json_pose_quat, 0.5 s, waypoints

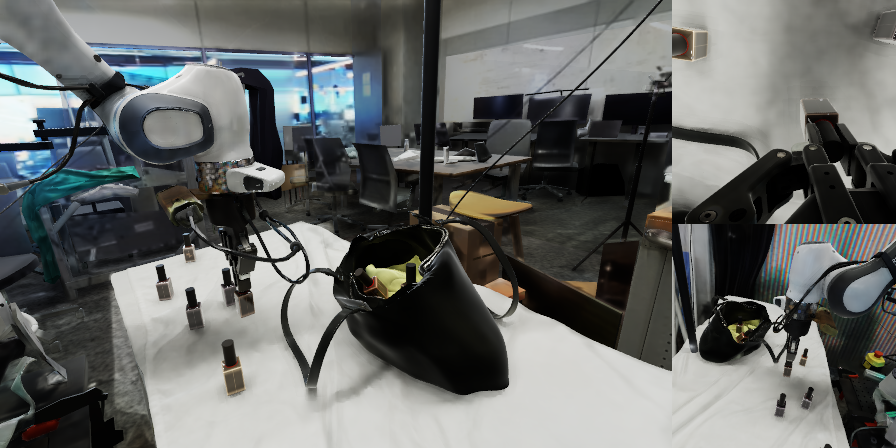R 465 79 107, 0 1 -100, 0 100 1, 17. Camera 322 -469 389, 50 80 -32, 84 -55 -5
{"arm": {"position": [0.465, 0.079, 0.107], "rotation": [0.002, -0.002, -1.000, -0.006], "gripper": 0.017}}

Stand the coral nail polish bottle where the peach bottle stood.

{"arm": {"position": [0.526, 0.247, 0.125], "rotation": [0.000, 0.000, -1.000, 0.000], "gripper": 0.000}}
